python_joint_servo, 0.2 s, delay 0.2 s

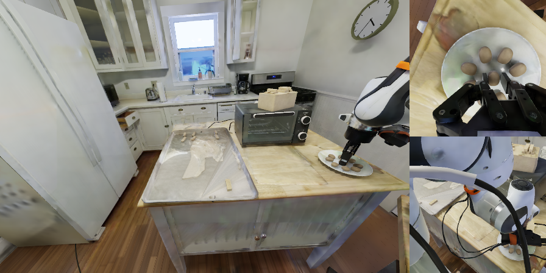R joints -40 6 -5 -159 -4 166 -37, 270 -262 25, 0 0 -100, 6 100 0, 29. Camera 298 483 428, 71 -53 -47, -63 -78 -7
arm.servo_j([-0.693, 0.107, -0.089, -2.780, -0.072, 2.892, -0.647])
arm.gripper.move(0.029)

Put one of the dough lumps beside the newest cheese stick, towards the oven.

arm.servo_j([-0.692, 0.111, -0.087, -2.778, -0.057, 2.892, -0.652])
arm.gripper.move(0.030)
